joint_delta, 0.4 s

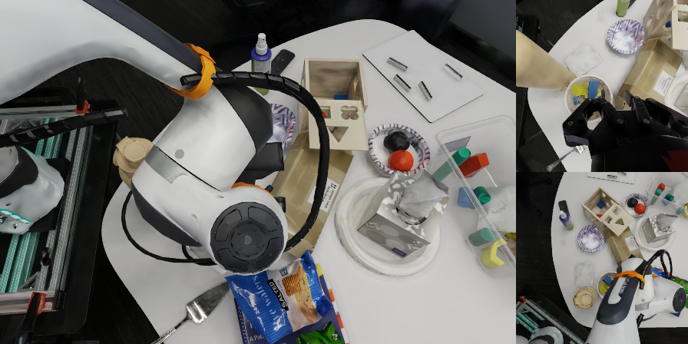R joints -48 16 28 -133 25 133 51, 470 -84 136, -2 46 -89, 100 0 -2, 48. Camera 479 -322 739, 3 45 -89, 100 -7 0

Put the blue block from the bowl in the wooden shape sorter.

R455500475464533484439501
